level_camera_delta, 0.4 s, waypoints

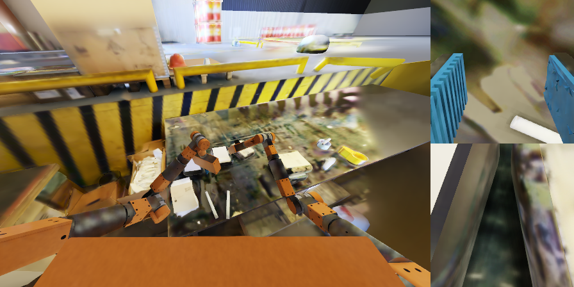R 129 611 610, -27 79 55, 90 0 43, 88. L -41 611 416, 17 99 2, 81 -13 -57, 37. Base. Camera 703, -1 67 74, 100 2 0

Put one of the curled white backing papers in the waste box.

R500500500500500500499 L500532451499456511500 B500500500
